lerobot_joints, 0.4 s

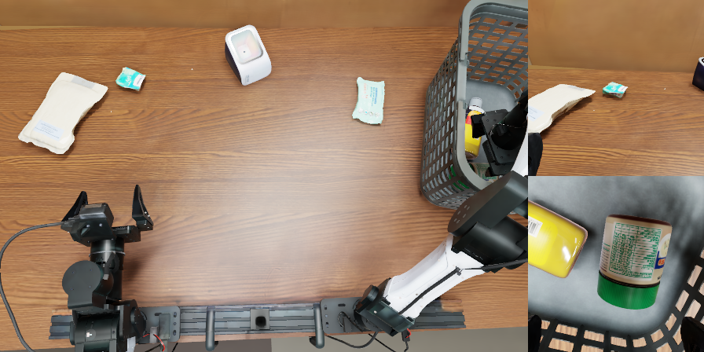R joints -38 119 109 -79 6 48, 314 -512 154, -4 -11 -99, -100 -7 5, 87. L joints 3 1 0 -5 0 -2, 244 259 191, 99 6 -9, 6 -100 3, 98. Camera 50 -2 903, 30 -4 -95, -5 -100 3
{"right_j1.pos": -37.5, "right_j2.pos": 118.9, "right_j3.pos": 108.7, "right_j4.pos": -79.4, "right_j5.pos": 6.0, "right_j6.pos": 48.0, "right_grip.pos": 89, "left_j1.pos": 3.2, "left_j2.pos": 0.6, "left_j3.pos": 0.2, "left_j4.pos": -5.1, "left_j5.pos": -0.2, "left_j6.pos": -1.8, "left_grip.pos": 100}

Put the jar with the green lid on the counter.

{"right_j1.pos": -38.9, "right_j2.pos": 121.4, "right_j3.pos": 114.2, "right_j4.pos": -82.9, "right_j5.pos": 7.8, "right_j6.pos": 51.0, "right_grip.pos": 88, "left_j1.pos": 3.2, "left_j2.pos": 0.6, "left_j3.pos": 0.2, "left_j4.pos": -5.1, "left_j5.pos": -0.2, "left_j6.pos": -1.8, "left_grip.pos": 100}
